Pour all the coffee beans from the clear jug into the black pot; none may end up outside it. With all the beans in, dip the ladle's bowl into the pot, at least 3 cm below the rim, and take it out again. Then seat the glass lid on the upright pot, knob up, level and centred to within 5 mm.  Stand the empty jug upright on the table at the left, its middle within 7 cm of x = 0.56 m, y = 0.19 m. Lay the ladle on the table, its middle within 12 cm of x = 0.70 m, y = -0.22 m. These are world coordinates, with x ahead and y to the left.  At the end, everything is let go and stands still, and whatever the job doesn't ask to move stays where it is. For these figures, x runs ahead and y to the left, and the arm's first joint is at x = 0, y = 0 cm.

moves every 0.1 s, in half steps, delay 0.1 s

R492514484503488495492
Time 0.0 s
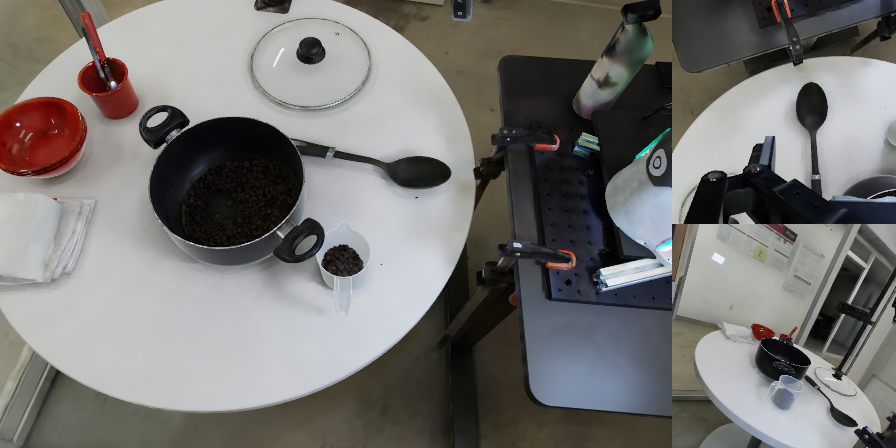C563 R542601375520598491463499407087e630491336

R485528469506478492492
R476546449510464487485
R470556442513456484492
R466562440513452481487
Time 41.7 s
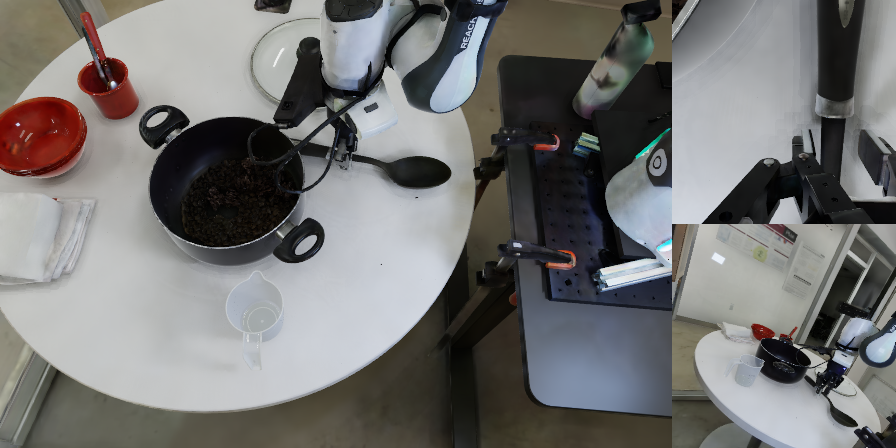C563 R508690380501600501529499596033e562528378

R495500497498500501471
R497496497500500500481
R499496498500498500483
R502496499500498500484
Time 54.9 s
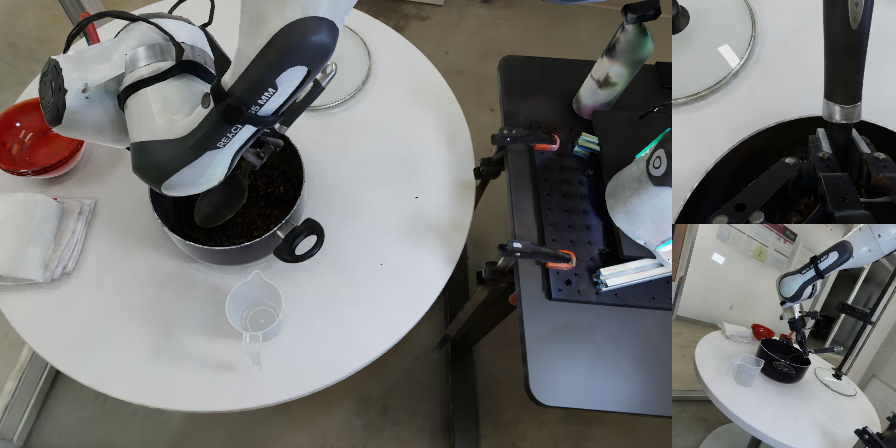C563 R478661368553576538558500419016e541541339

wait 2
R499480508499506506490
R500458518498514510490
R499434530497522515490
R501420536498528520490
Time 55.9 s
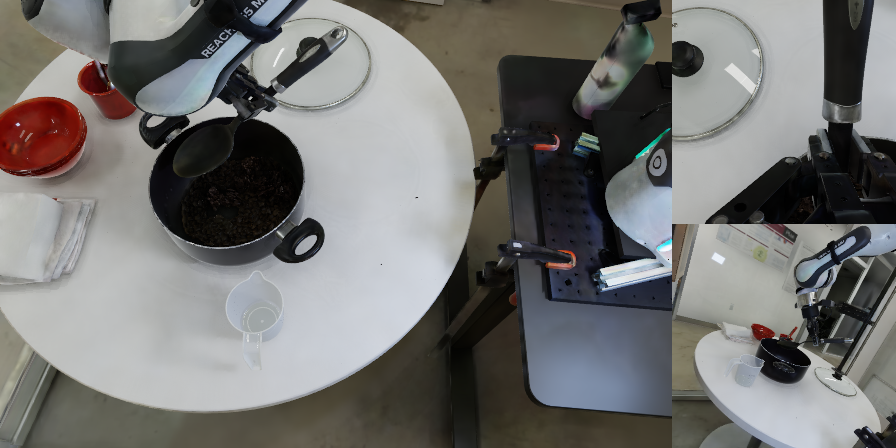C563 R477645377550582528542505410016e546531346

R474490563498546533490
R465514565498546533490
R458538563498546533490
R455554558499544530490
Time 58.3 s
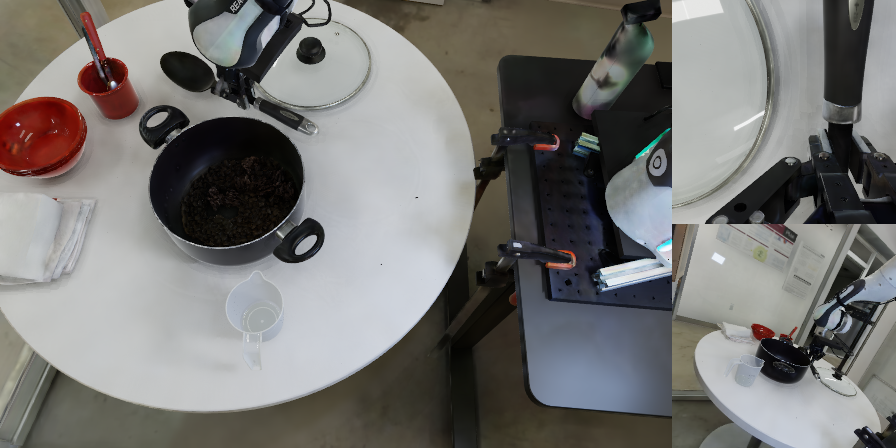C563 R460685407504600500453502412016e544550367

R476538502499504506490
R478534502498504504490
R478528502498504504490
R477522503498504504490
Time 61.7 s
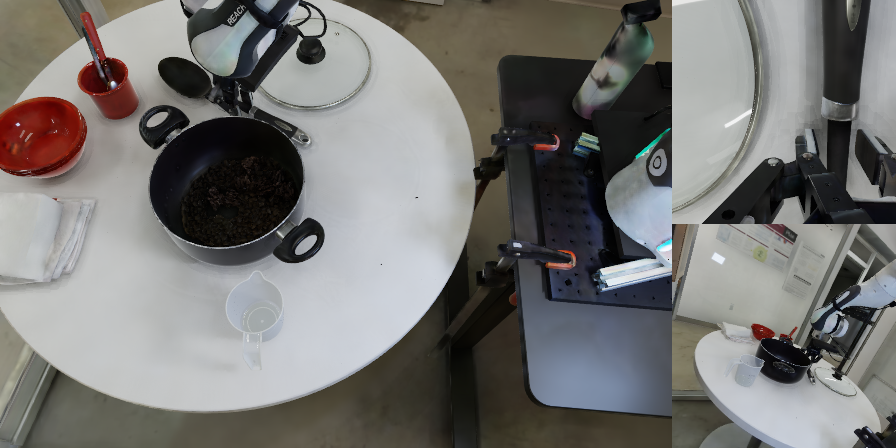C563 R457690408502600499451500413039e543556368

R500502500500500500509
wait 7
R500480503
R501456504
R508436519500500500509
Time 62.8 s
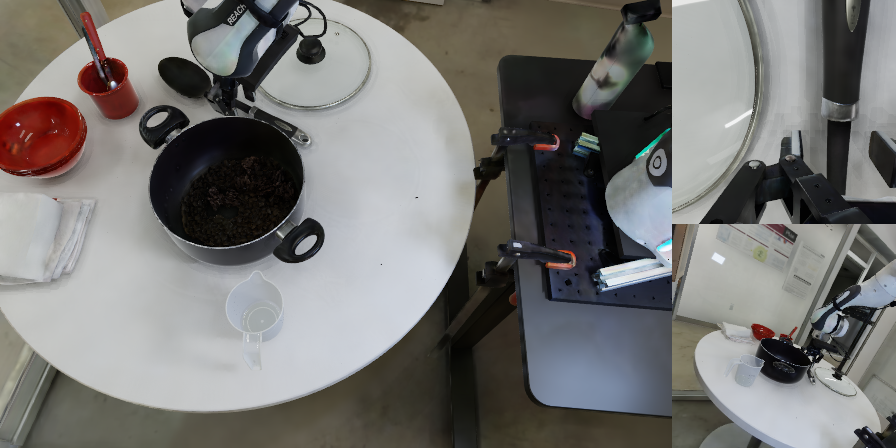C563 R456689408502600499451500413053e543555368

R520422533500500500509
R534430550499498498518
R547442563500498497510
R558456567500496497515
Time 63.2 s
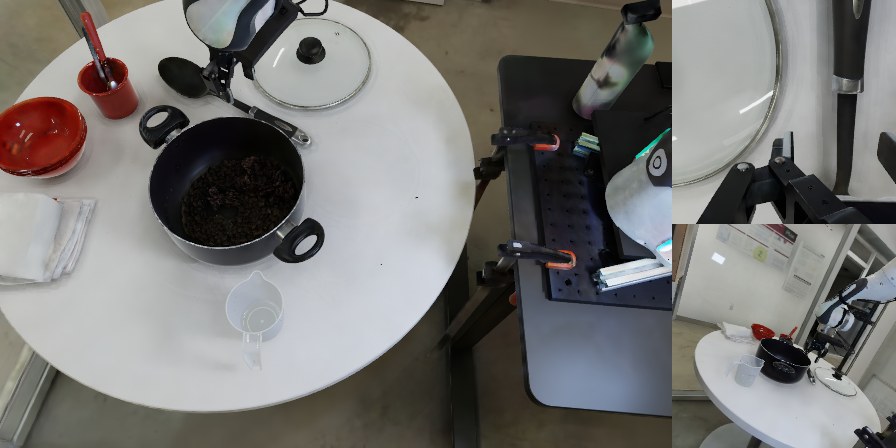C563 R457680413500600499449500414068e545549369

R563464564500494497506
R568468558500494497508
R569466552500494500500
R572464547500494500500
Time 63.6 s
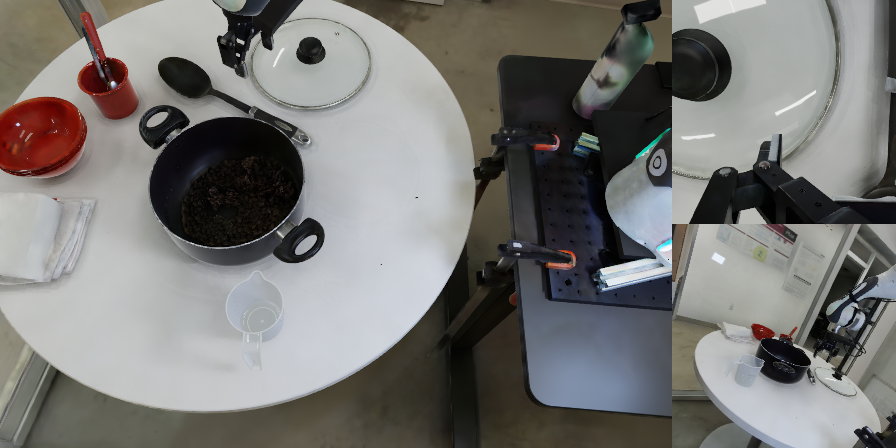C563 R466675424501600499448500414080e549543373

R574464545501494502500
R574462543501494502500
R570466541503494503500
R551472528503494503500
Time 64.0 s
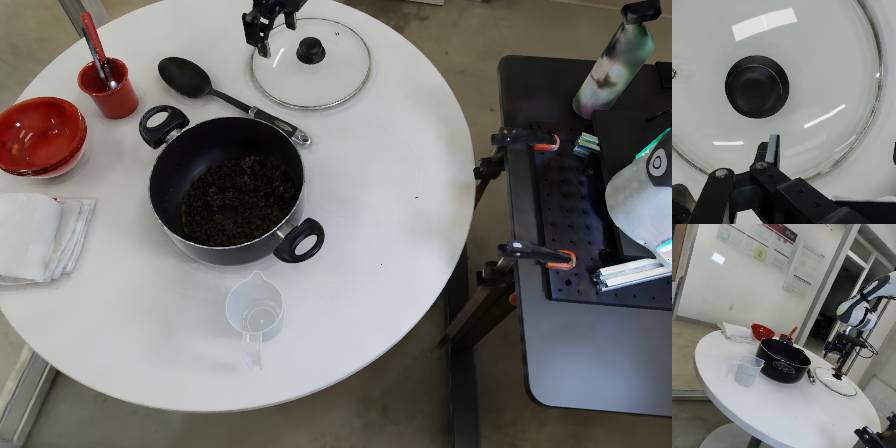C563 R476670431502600498449500414081e554537376

R543476524503494503500
R535480520503494503500
R531482521503494503500
R526484522504494505500
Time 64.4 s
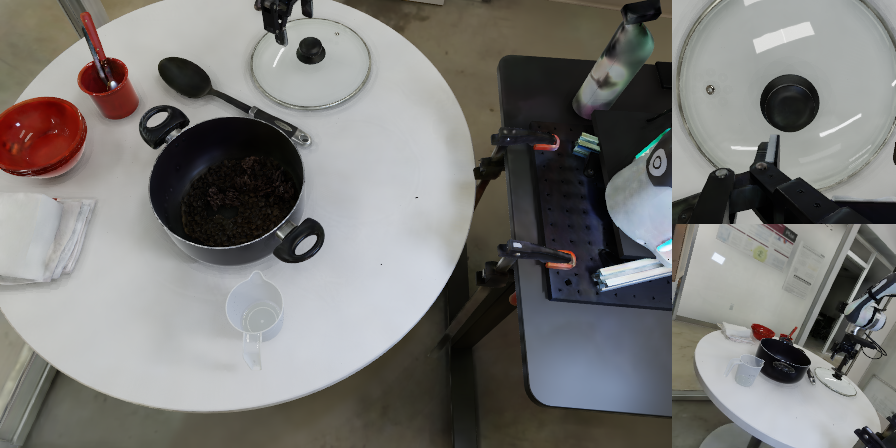C563 R483667435503600498449500414081e557533377

R521486519504494505500
R516488516504494505500
R513488515503494503500
R511488517503494503500
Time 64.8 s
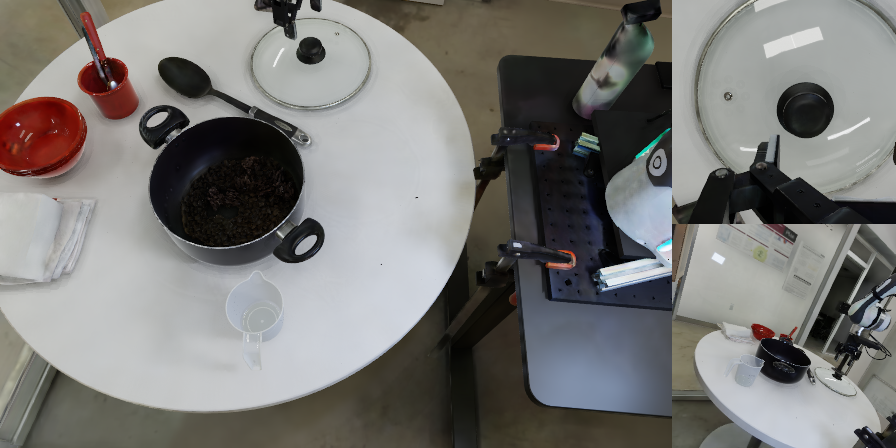C563 R487666437502600499449500414081e559530378

R511488517503494503500
R512488518503494503500
R507490515503494503500
R503492510503496503500
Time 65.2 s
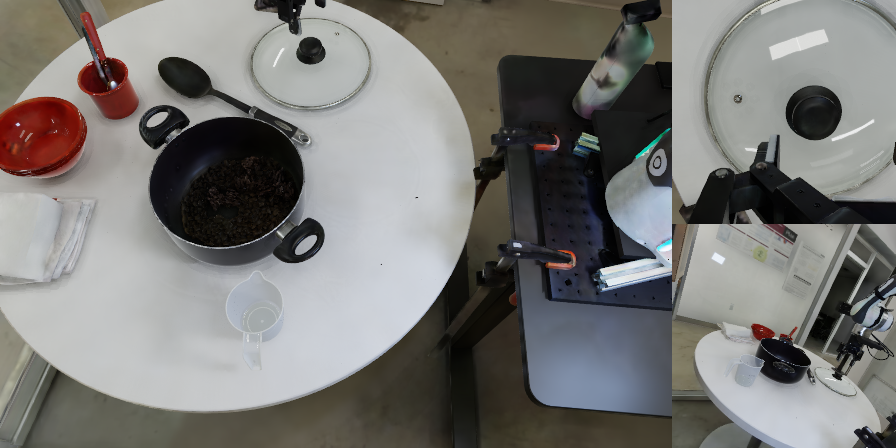C563 R489665438502600499449500414081e560529378

R499494508503496503500
R498496507503494503500
R498496507503494503500
R498496507503494503500
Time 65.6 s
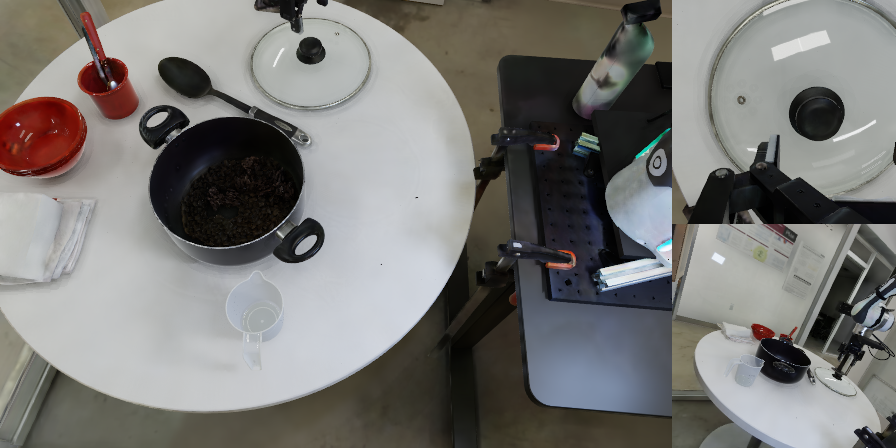C563 R490664439502600499449500414081e561529378

R497496505
R498496504
hold
hold
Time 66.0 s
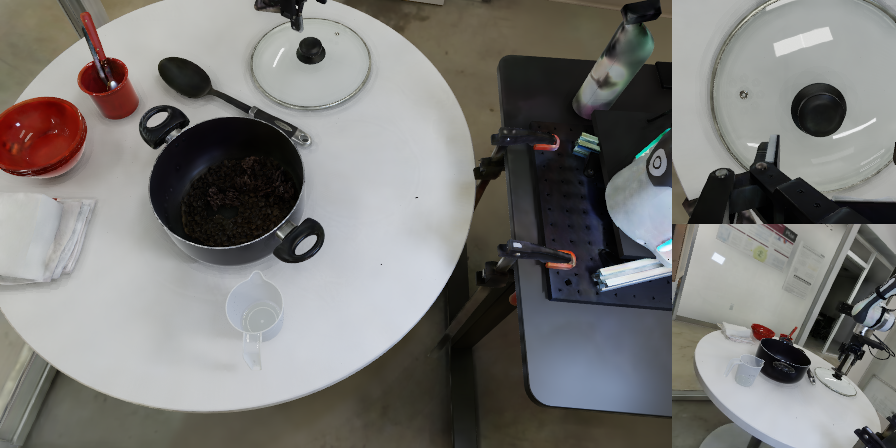C563 R489664440501600499451500413081e561529378

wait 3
R497524500
R497548500
R497570500
R494588502
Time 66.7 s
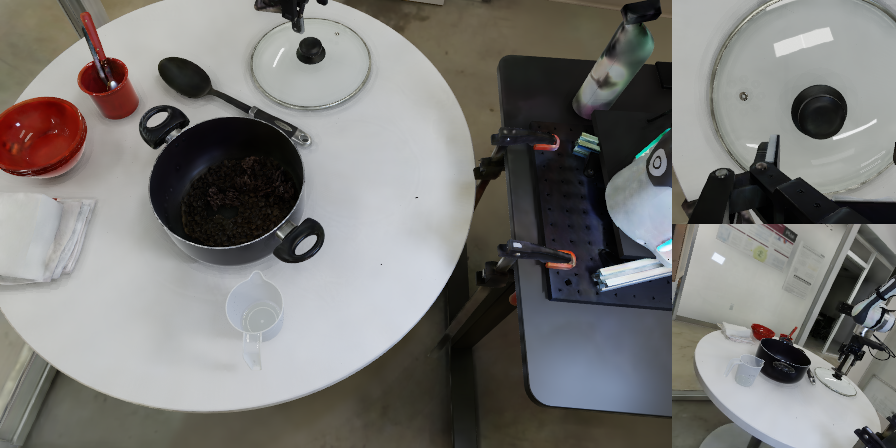C563 R490665439501600500451500413081e561529378

R491586502
R487576506
R484562508
R479552509
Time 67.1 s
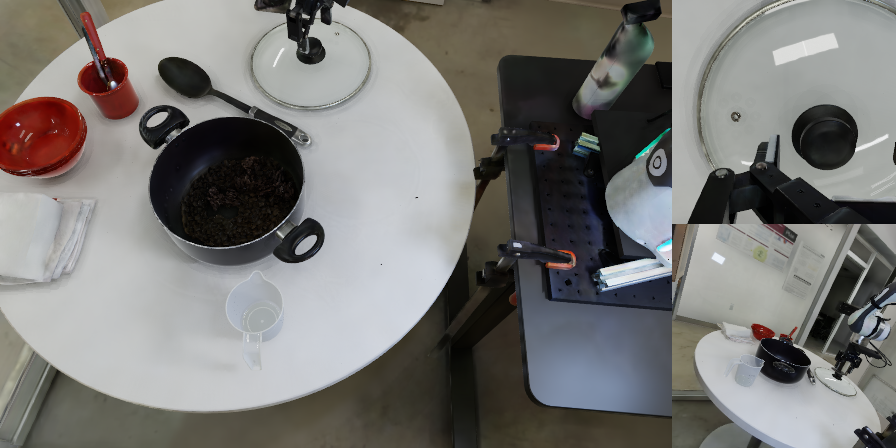C563 R492676438501600500451500413081e558535380

R479546509
R479544509
R479536509
R481528508
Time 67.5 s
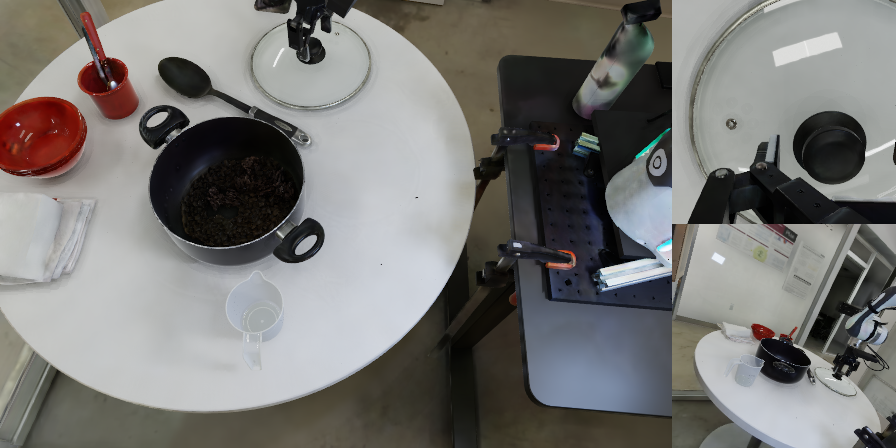C563 R492681439501600500451501413081e557538381

R481522508
R482516507
R482516507500500503460
R482516507498500501460
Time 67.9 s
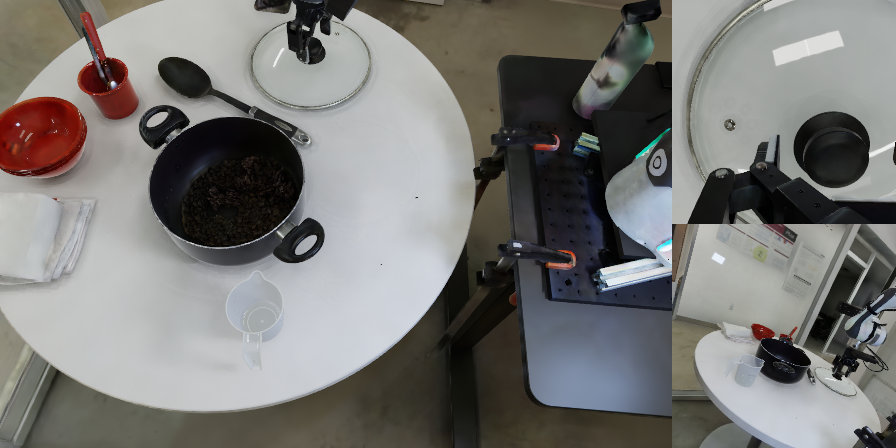C563 R491682439501600500451501413080e556539381

R485516504498500501460
R488512502498500501460
R494508499498502501460
R497502500498502501460
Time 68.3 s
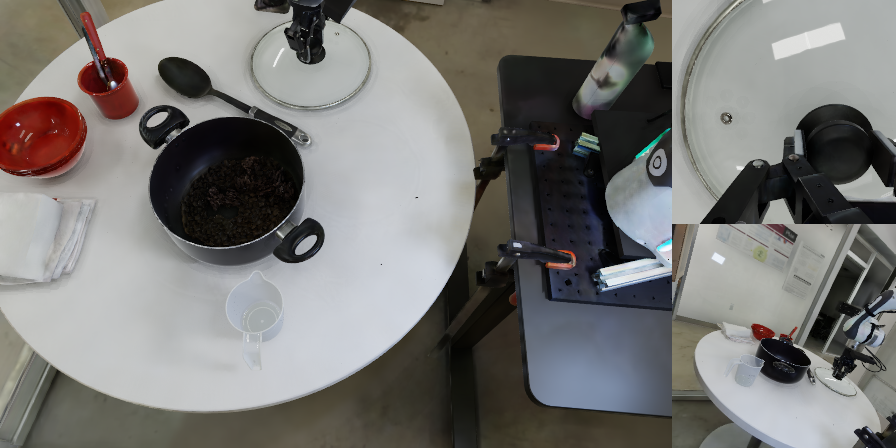C563 R489684440501600500451501413048e556542382

R500500497499502498460
R500500497499502498460
R500500497499500498460
hold
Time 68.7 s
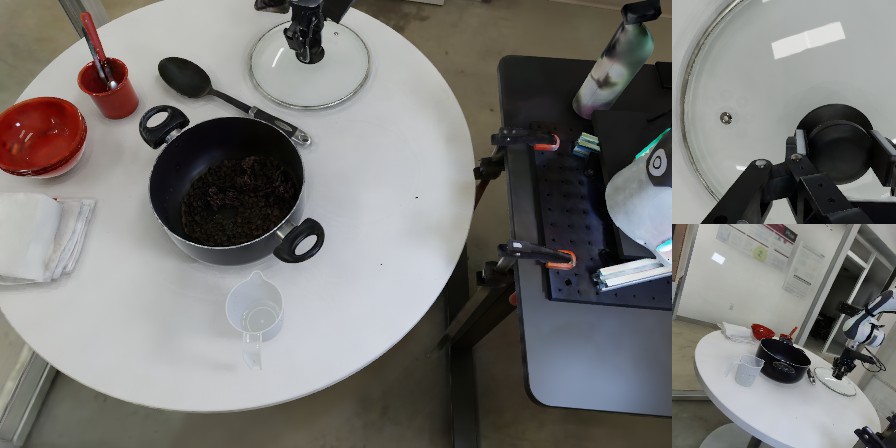C563 R489684440500600500451500413046e555542382

hold
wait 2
R502474496
R501450494
R498408481
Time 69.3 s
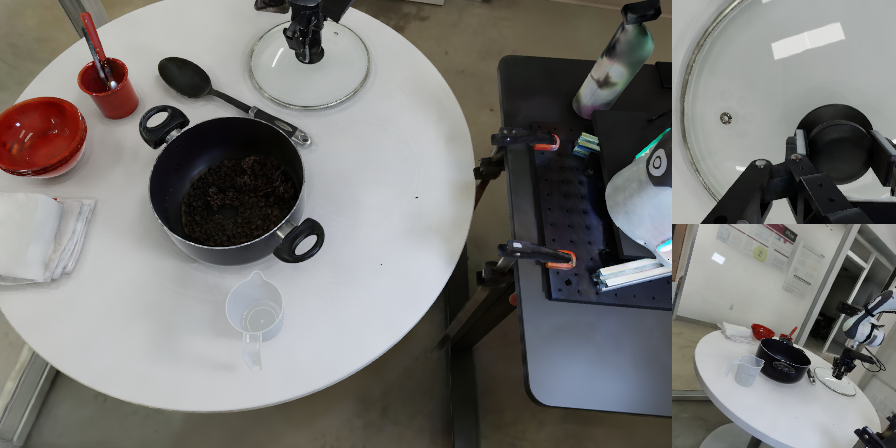C563 R489684440501600500451500413046e556541382

R493366472
R490334459
R501358463
R506356451
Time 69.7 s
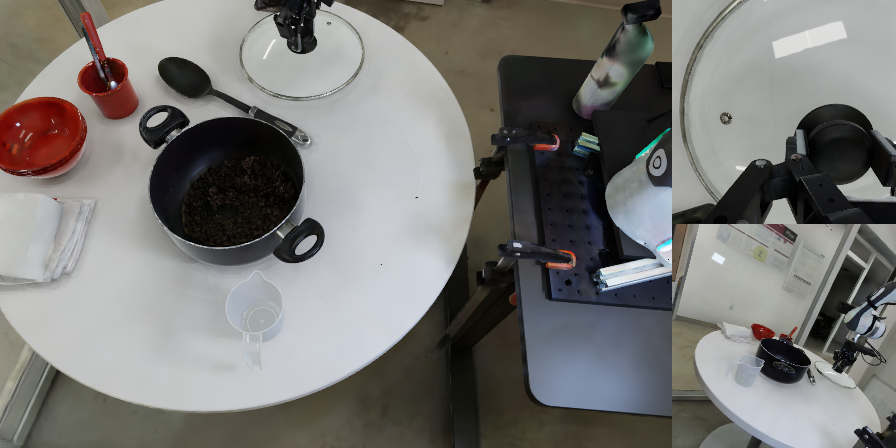C563 R485672437500600498452499412046e557536379

R514372447
R514378447
R511384441504504499490
R509388438506504498490
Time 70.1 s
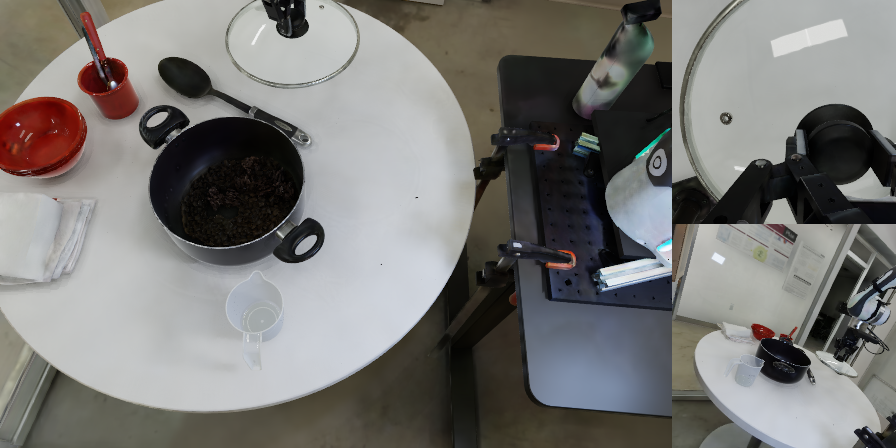C563 R482658430500600497452498412046e560526374

R507398430506504498490
R503408425506504498490
R499424418506502498490
R498436413506502498490
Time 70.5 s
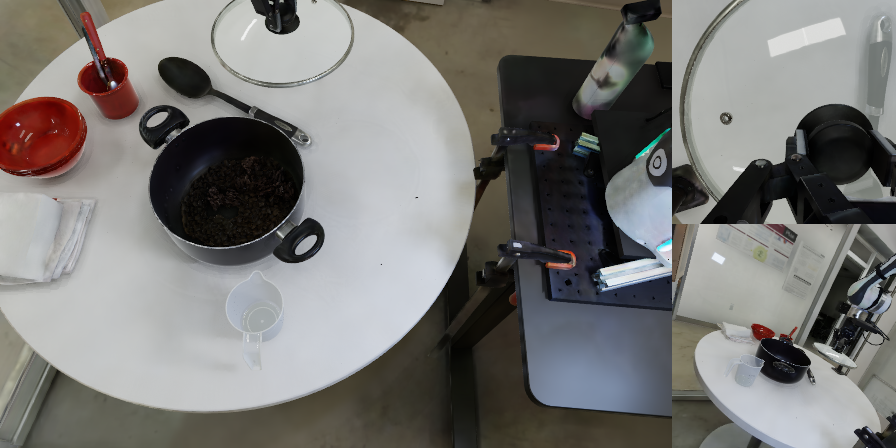C563 R479648420500600497452498412046e562519368

R497452412507502499490
R496464413506504501490
R494474414506504501490
R492480418507504502490
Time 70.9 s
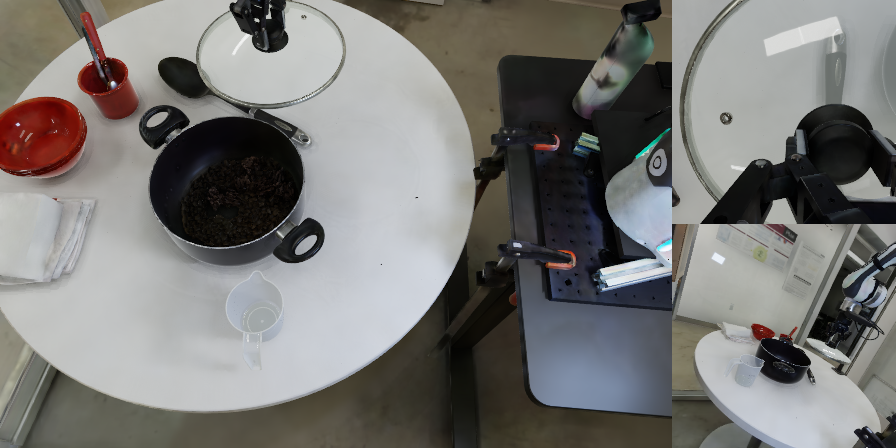C563 R475645406502600497452498412046e563516362

R489484421507502502490
R485486422508502504490
R483486423509502505490
R480488423509504505490
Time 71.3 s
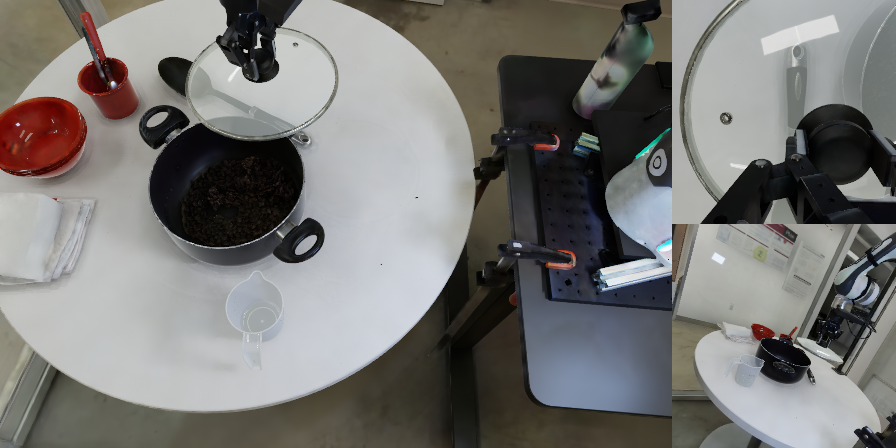C563 R472647392503600496452498412046e561516358

R479488424509504505490
R477490425509504505490
R474492425509502505490
R473494426508502506490
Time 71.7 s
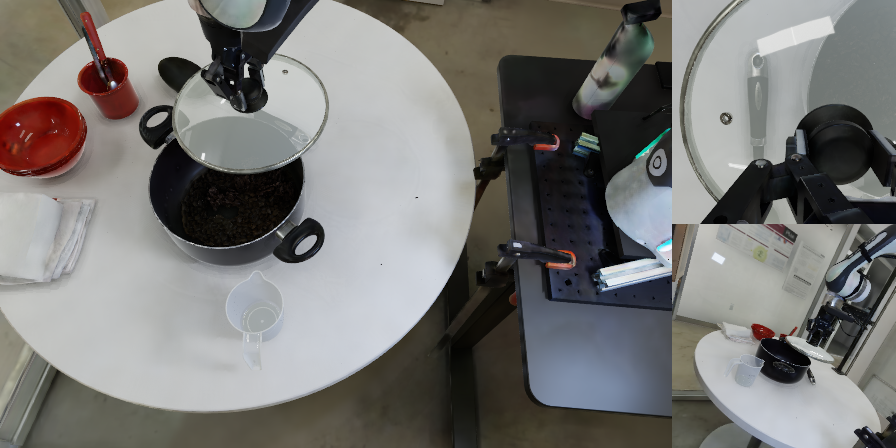C563 R468649379503600496452498412046e559516353

R472492425508502506490
R471490430508504506490
R476486455508504506490
R476484465508504506490
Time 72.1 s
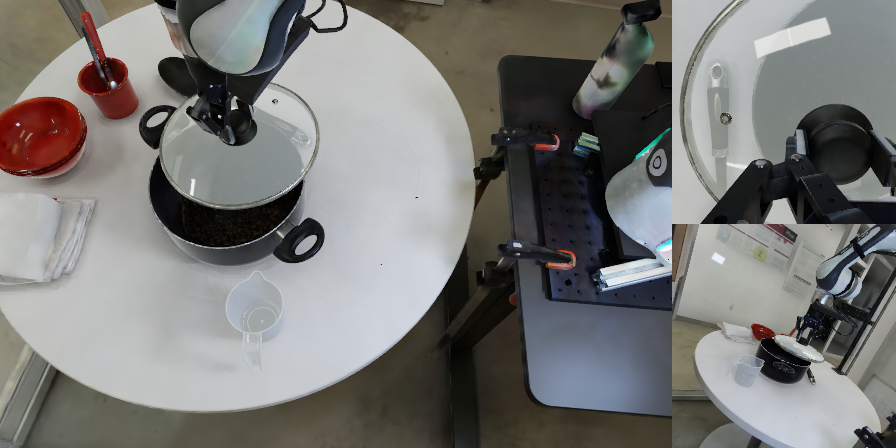C563 R465651365503600497452499412046e557517349

R476484474508502506490
R475484476508502506490
R475484479507502505490
R479484484507502505490
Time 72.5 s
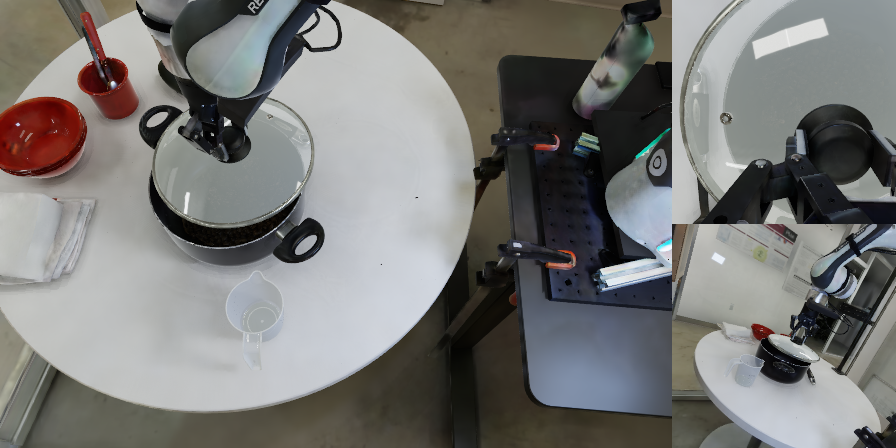C563 R463652359503600497452499412046e556518347

R481486490507504505490
R482486494507504505490
R483488496507502505490
R483488496507502505490
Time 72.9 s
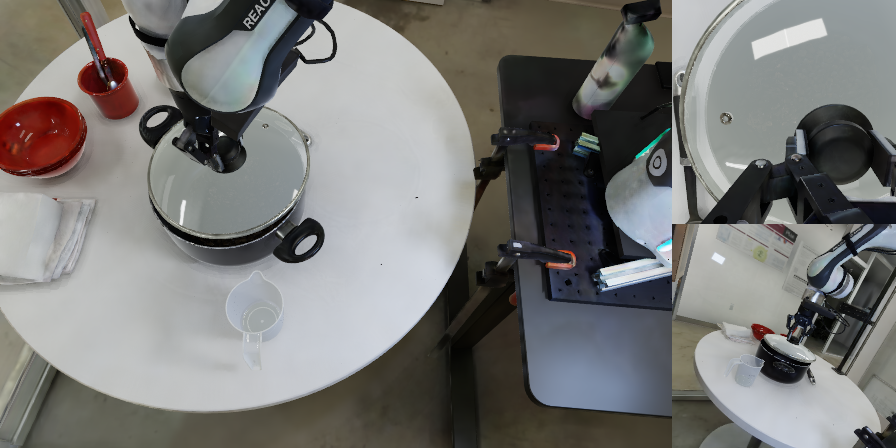C563 R461653356503600497452499412046e555519346

R485490494507502505490
R485486497508502506490
R486484501508502506490
R487480506506502508490
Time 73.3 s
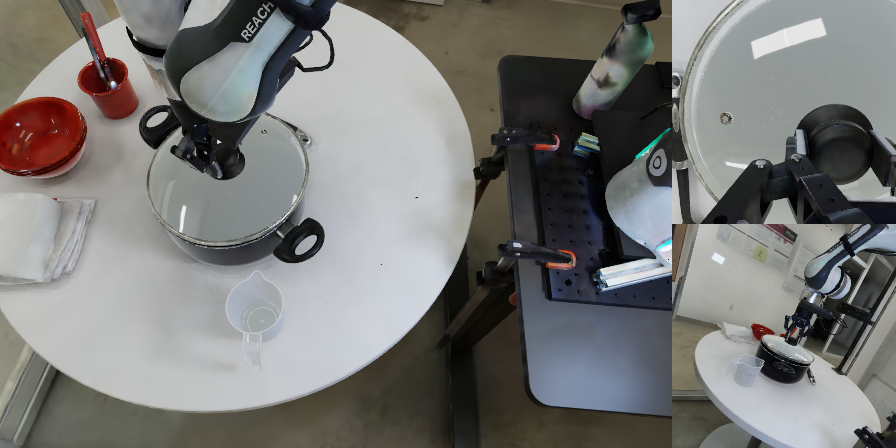C563 R461655354504600497452499412046e554520345

R488478507506502508490
R488478510506502508490
R489478509505502506490
R494478508507502505490
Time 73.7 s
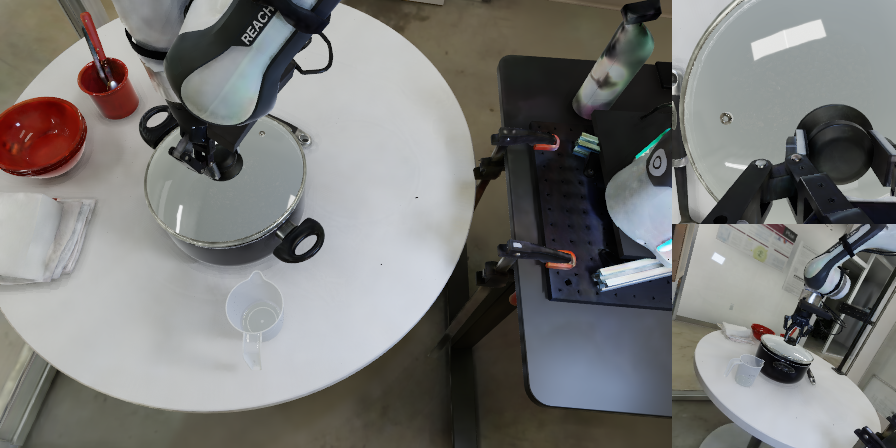C563 R460654354502600498452499412046e554520345

R498480507
R501484504
R505490503
R510496502
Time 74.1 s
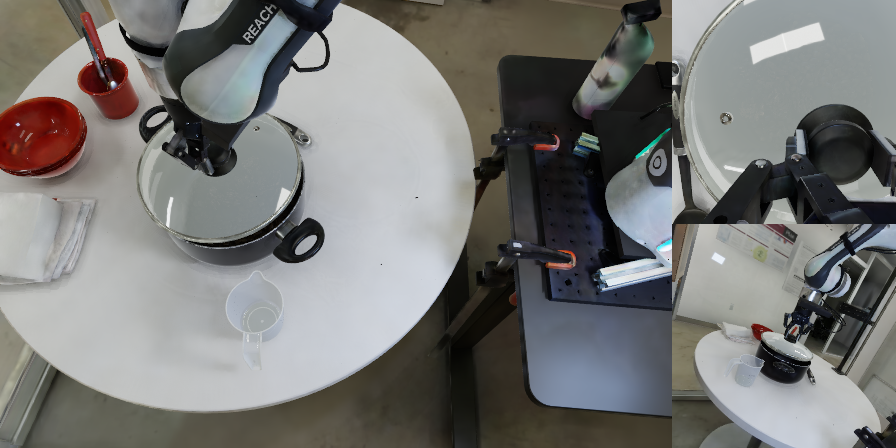C563 R458652354500600500451500413046e554519344

R511500501
R511502501
R507502499
hold
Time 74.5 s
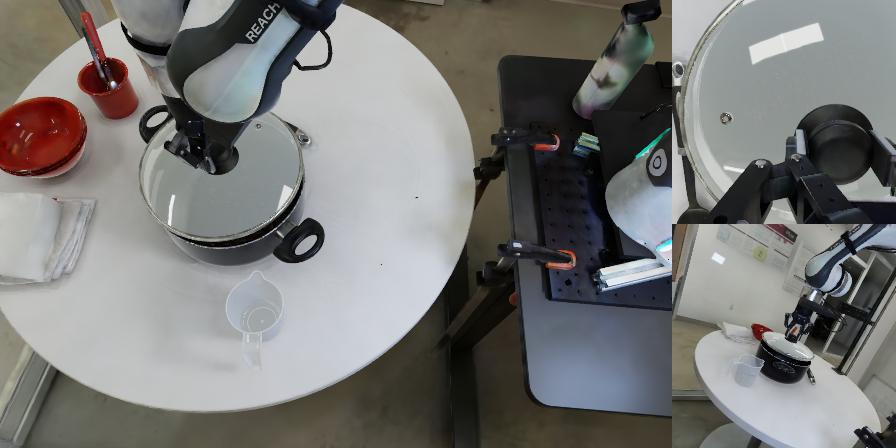C563 R459652355501600500451501413046e555519344

hold
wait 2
R499510498
R500518497
R500520497
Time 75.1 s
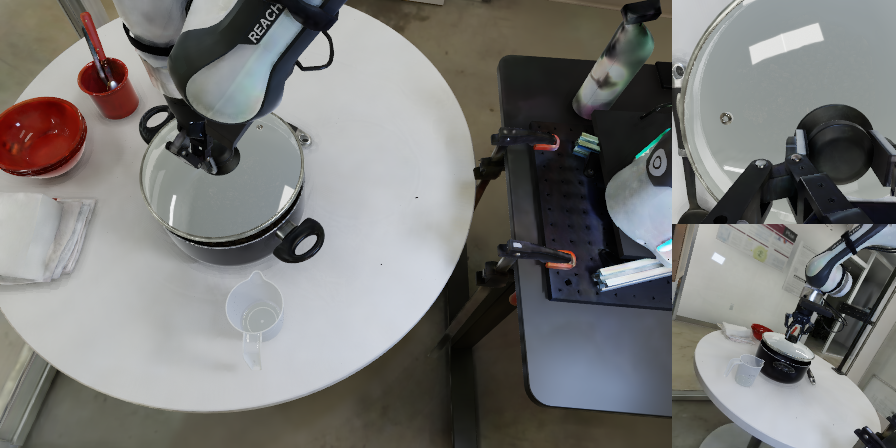C563 R460652355501600500451501413046e555518344

R499524498
R497526500
R494528499
R493532501
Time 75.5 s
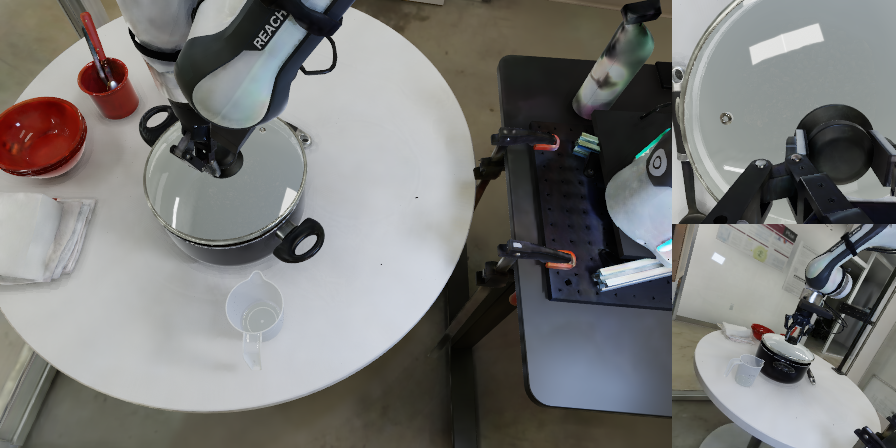C563 R461654354501600500451501413046e555519344

R493534501
R493530501
R491524502
R490518500
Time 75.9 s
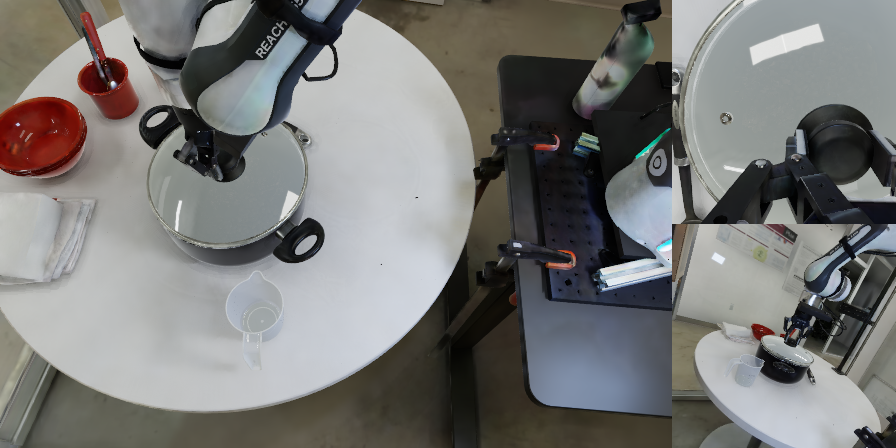C563 R461656354501600500451501413046e554520344

R490514500
R490512500
R490512500
R490512500
R490510500
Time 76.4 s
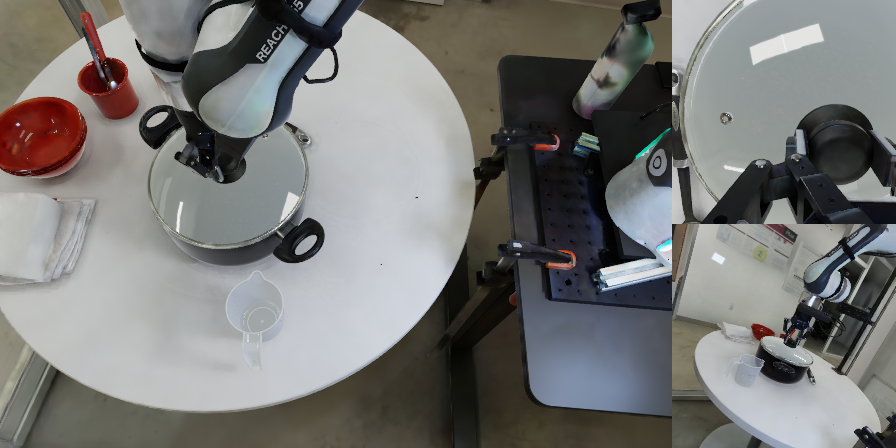C563 R461657354501600500451501413046e553520344

R490508500
R493506501
R496504501
hold
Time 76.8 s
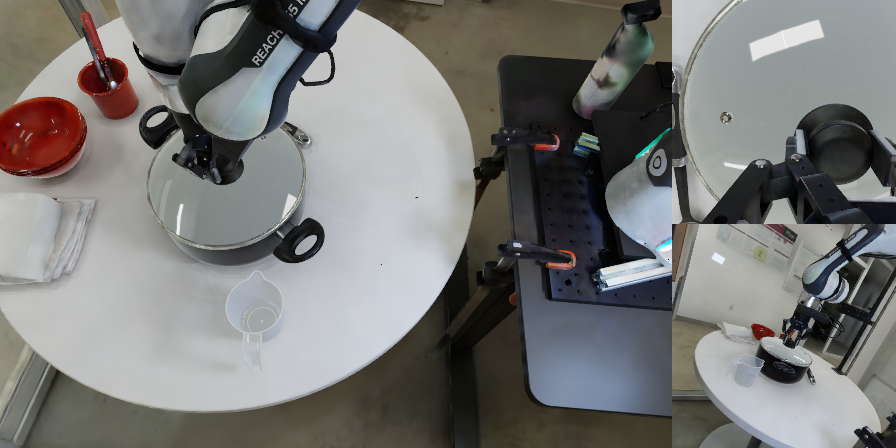C563 R460658354500600500451501413046e553521344

hold
hold
R503500500499500498536
R503500500499500498536
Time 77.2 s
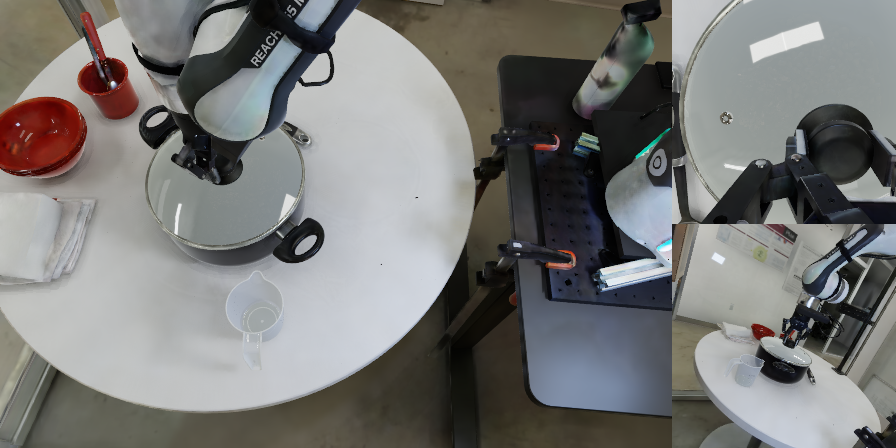C563 R459658354500600500451501413046e552522344

R502500499499500498536
R504502499499500498528
R510506500499500498519
R512506498497500497510
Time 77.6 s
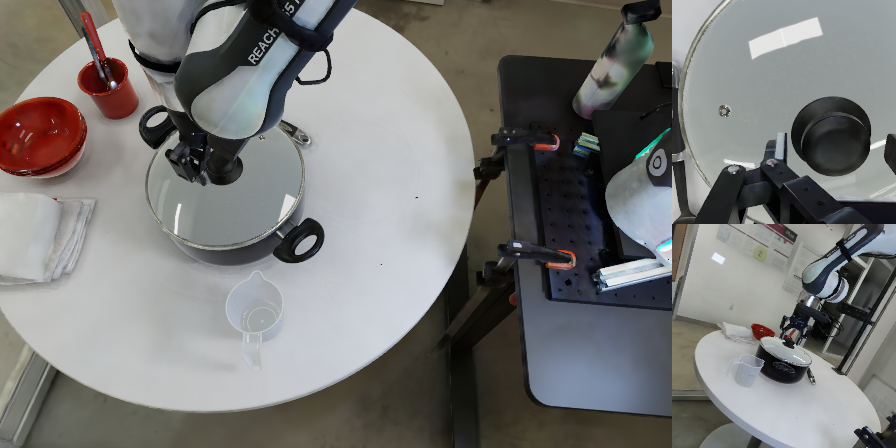C563 R458657354499600501451500413076e552522344

R512506498
R510506500
R507504499
R504502499
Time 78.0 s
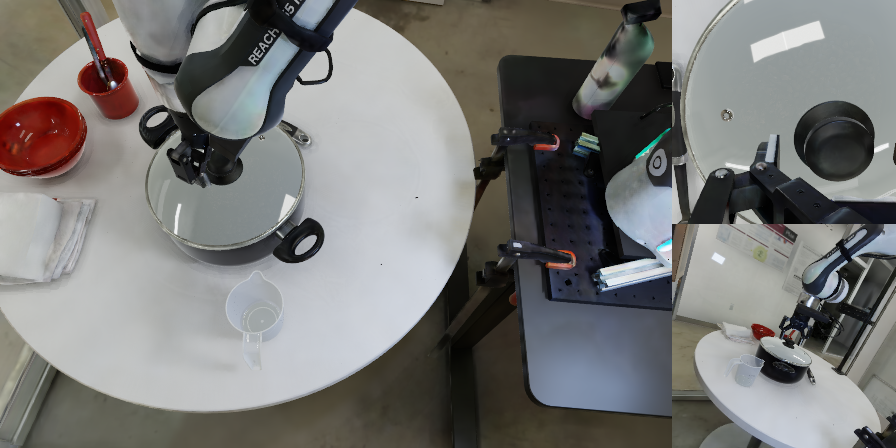C563 R459658355501600500451501413082e552522344

R502500496
R501498494
R501498494
R501478494
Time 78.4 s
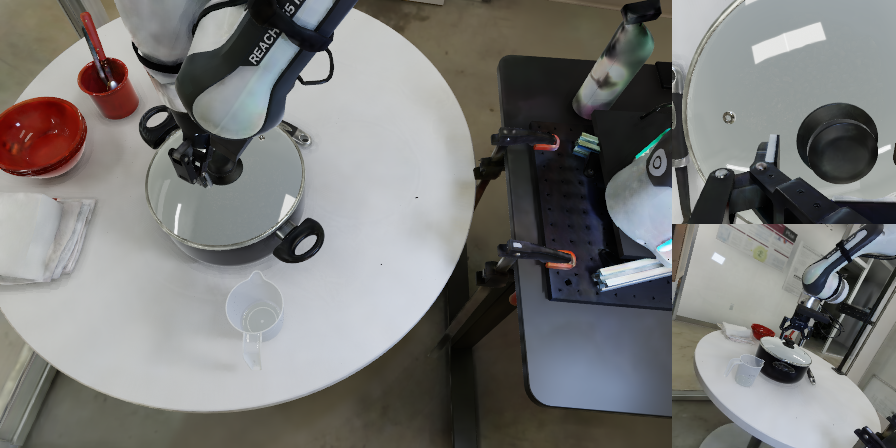C563 R459658355501600500451501413082e552522344

R500456497
R502420499
R500388500
R503374500
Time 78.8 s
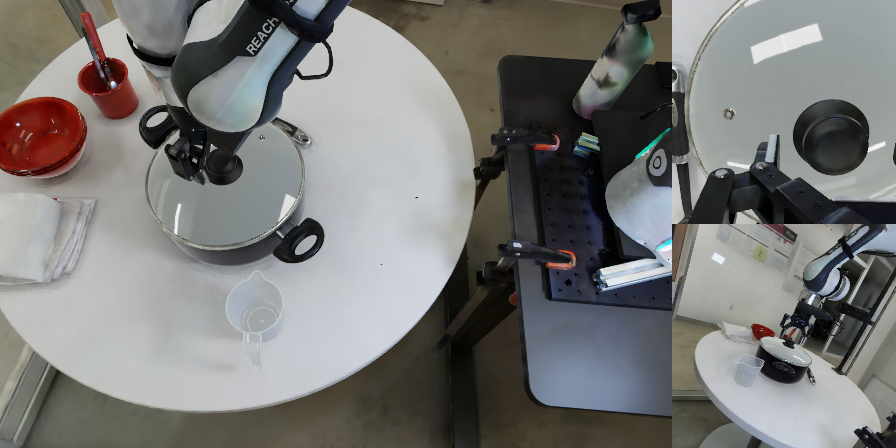C563 R459654354501600500451500413082e554520344

R504374499
R507400499
R509426498
R510460500
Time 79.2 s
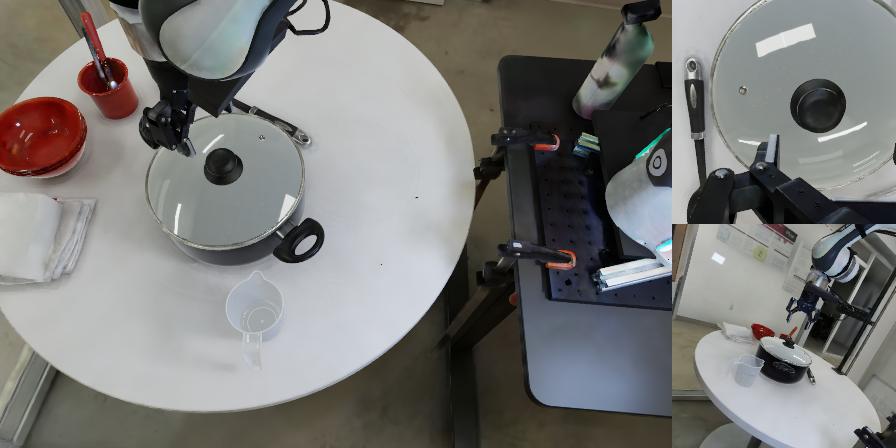C563 R458637354501600500451500413082e560513343

R508482501
R508494501
R507496499
R504494499
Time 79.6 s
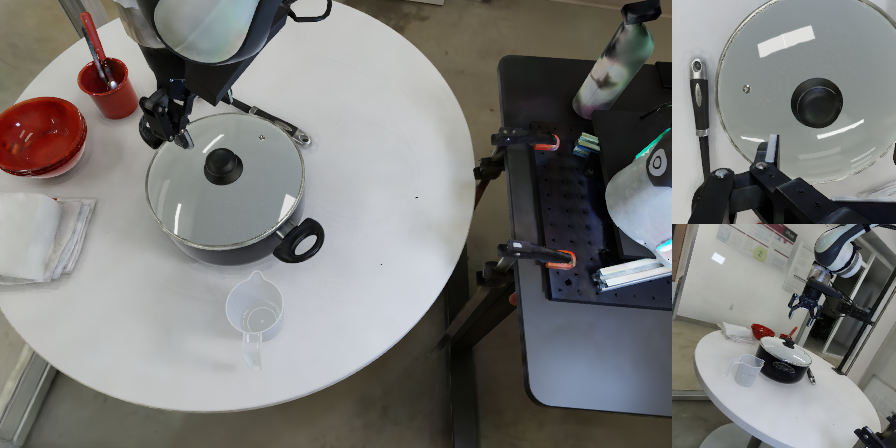C563 R459634354501600500450500413082e562511343

R503494500
R503492500
R503494500
R503494500
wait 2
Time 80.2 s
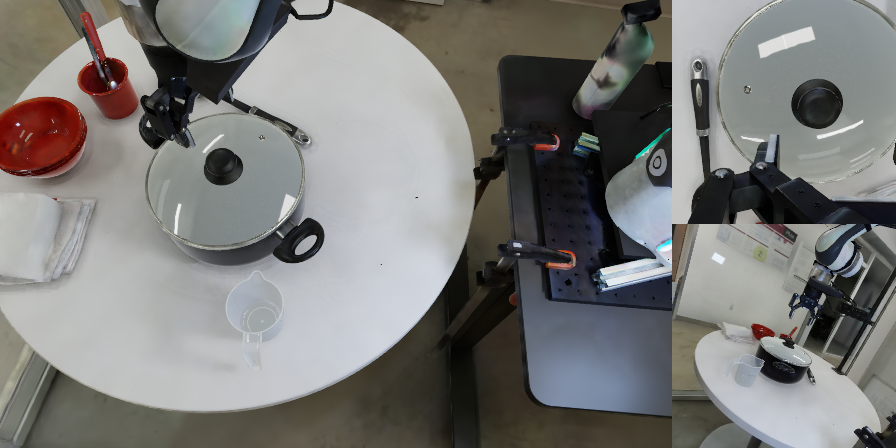C563 R459633354501600499451500413082e563510343

hold
hold
hold
hold
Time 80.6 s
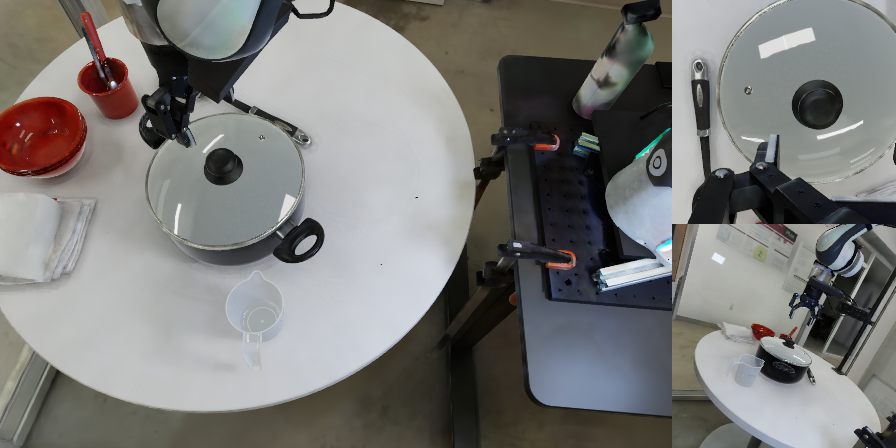C563 R460633354501600499451500413082e563510343

hold
hold
hold
hold
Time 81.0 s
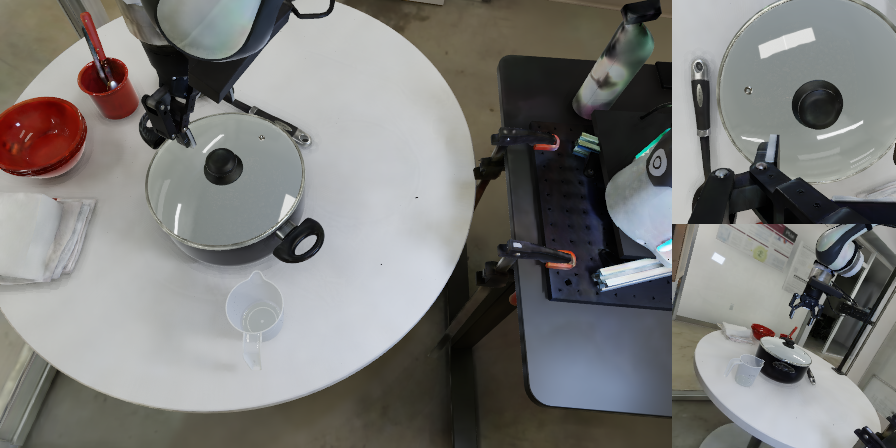C563 R460633354501600499451500413082e563510343

hold
hold
hold
hold
